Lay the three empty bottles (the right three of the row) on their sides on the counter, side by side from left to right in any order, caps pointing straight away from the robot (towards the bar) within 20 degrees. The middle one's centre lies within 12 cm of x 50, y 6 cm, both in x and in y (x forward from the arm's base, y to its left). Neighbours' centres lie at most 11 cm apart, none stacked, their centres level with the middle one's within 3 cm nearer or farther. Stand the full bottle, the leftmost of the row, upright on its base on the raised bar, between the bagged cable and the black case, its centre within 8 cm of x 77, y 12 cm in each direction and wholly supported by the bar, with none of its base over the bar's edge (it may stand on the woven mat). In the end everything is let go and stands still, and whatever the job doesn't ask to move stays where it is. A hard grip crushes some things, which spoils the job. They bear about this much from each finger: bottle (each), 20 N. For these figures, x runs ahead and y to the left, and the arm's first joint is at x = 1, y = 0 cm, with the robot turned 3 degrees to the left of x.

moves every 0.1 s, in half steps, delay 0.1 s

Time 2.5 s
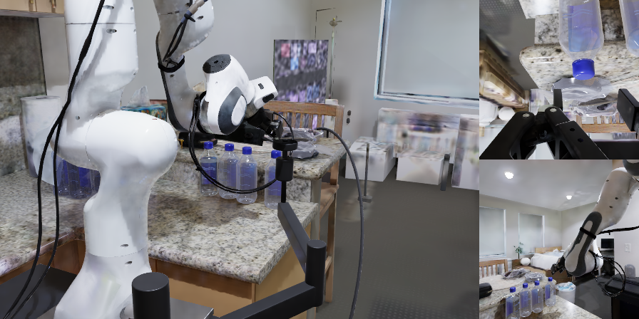C515 R518569563540565565415500553055e451462454

hold
hold
R503512514
R508522527
R518540549500498500500
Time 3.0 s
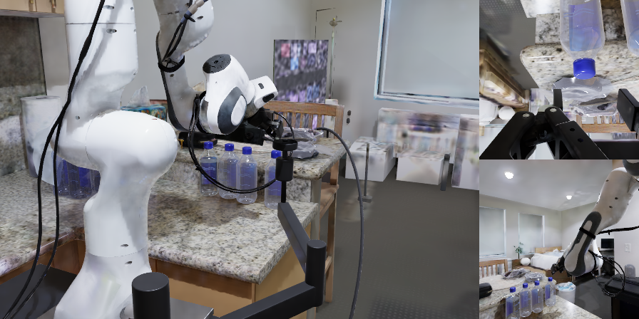C515 R518569564540565565415500553055e452463457

R528556566
R535566575
R539570579
R536560567
R529550558
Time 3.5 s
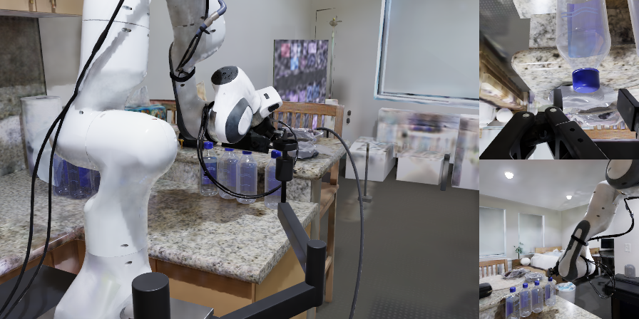C515 R523578574539566564415500552055e458468467

R520534542
R515522531
R508510519
R503504514
R501500508
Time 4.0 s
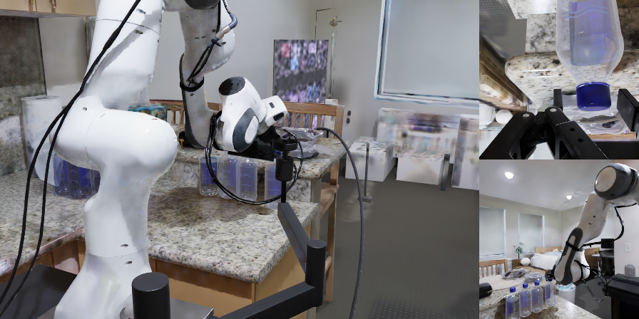C515 R526583579539565565415500552055e463472474

R499500506
R498502504
R498502504
R498502504502498498476
R498502504502498500476
R498502504500498500479
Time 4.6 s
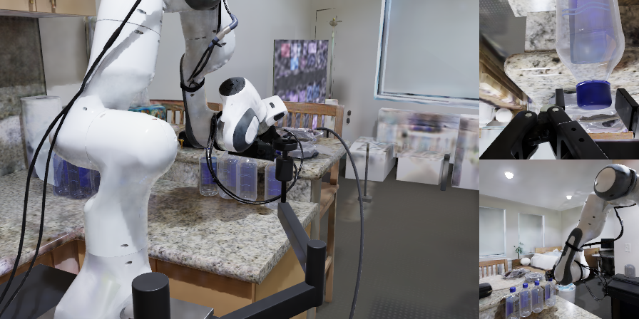C515 R526583579540565565415500552042e463472475

R498502502500498500489
R498482500
R496466498498500502500
R492454481481500512500
R486448459462502523500
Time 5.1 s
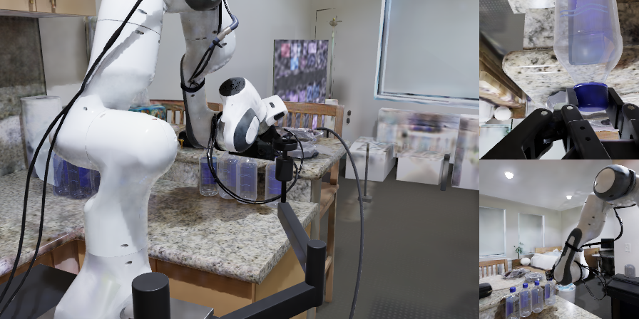C515 R526582580539566565414500551032e462471473

R480460433445502535500
R476470412437504539500
R473496396433500540500
R469520390431494540500
R469546396431490540500
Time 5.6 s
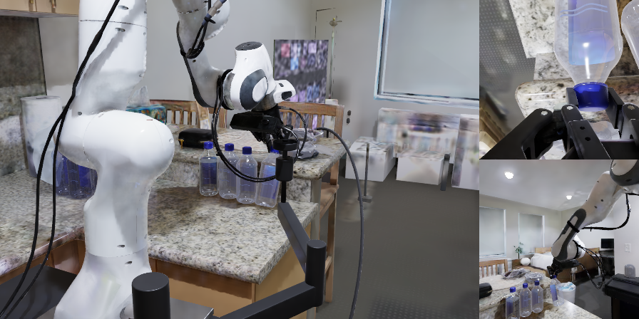C515 R523580568521592534414501551032e457466463

R470560404431488540500
R473572416431488540500
R480584425429488538500
R487594441429492536500
R494598452431496534500
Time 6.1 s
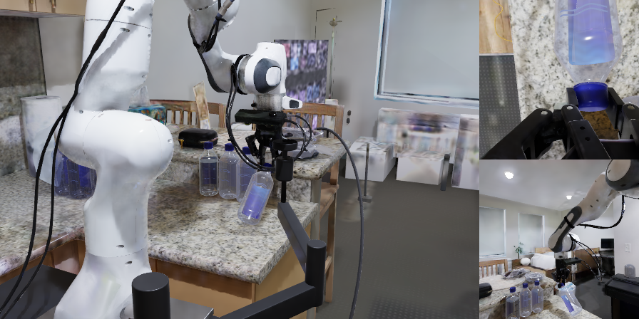C515 R516593552496600493410500543032e462470468

R500584472442498527500
R505564484456500520500
R507534491471502511500
R509506491480504504500
R507488489486504499500
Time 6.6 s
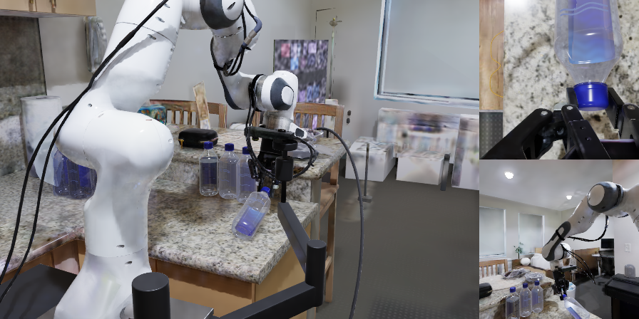C515 R515607550483594470409497541032e472480482

R507480485488504497500
R505480484490504497500
R502482482490504497500
R501486484492504499500
R501492488494504499500
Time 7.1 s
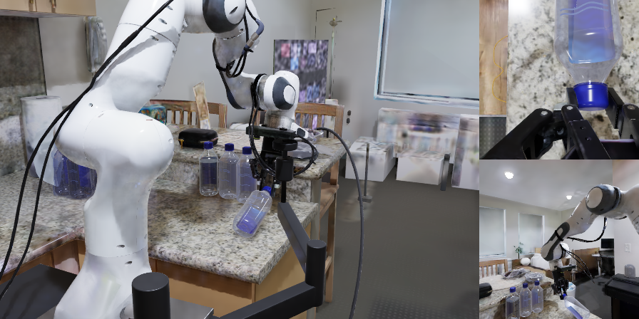C515 R516606549484593467409499542032e473482483

R499494492
R500498496
hold
hold
hold
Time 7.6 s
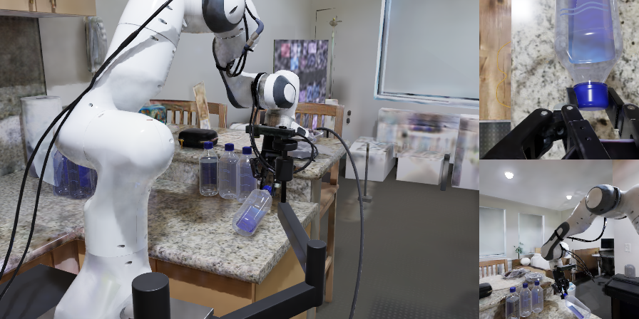C515 R516605548484592465410500543032e473483484

R500514500
R500528500
R503554506
R505576514
R510582519
R512578525
R514562525
R514548523506500497500
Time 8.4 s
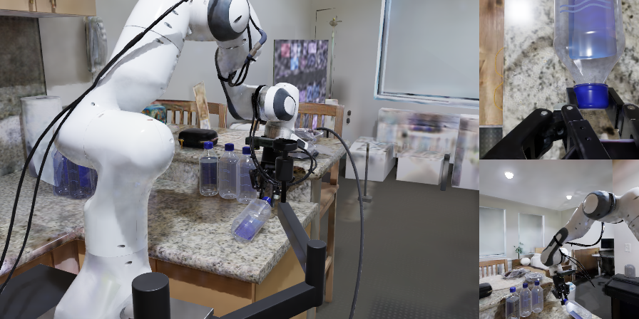C515 R516615548483591463410500543032e475486487

R512532521506500497500
R510522519506500497500
R510518517506500497500
R510516517506500497500
R509518515506500497524
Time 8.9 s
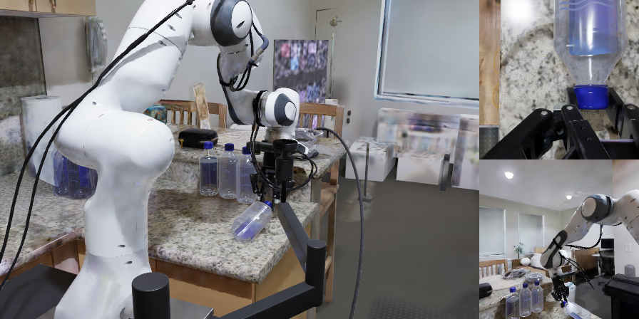C515 R516617549483592464410500543032e476488488

R507516513504500498524
R505498508506500497521
R502480504506500497512
R498442504521502490500
R494410501535504483500
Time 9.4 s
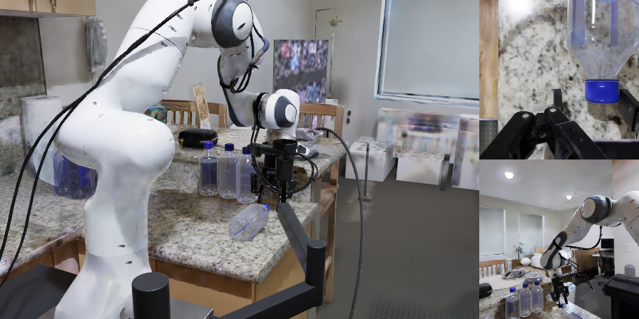C515 R518618552485594468410500543056e475486486

R483380493548508478500
R470360482554512475500
R458354475558514473500
R447356472560514473500
R438366477560510471500
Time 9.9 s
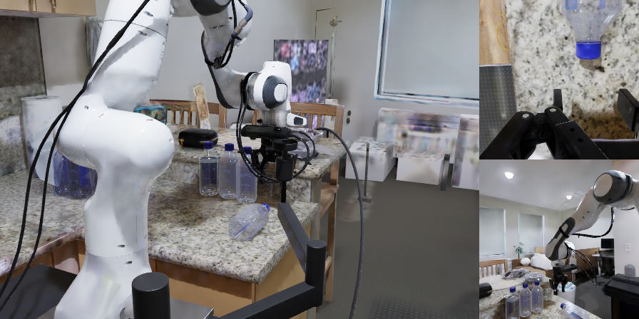C515 R520597559503600502412501548056e464472472

R432374482558508471500
R425386492558500471500
R420394505558494471500
R418416523556488471500
R417434537556484471500
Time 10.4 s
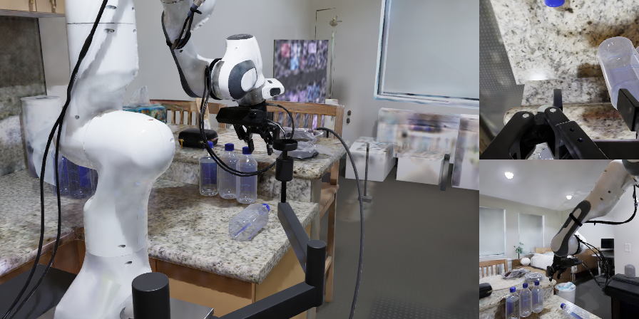C515 R509575566522589541412499548056e449463455

R430466546550482472500
R454490526535486481500
R471508535533488481500
R489514531527490484500
R491520531525494488500
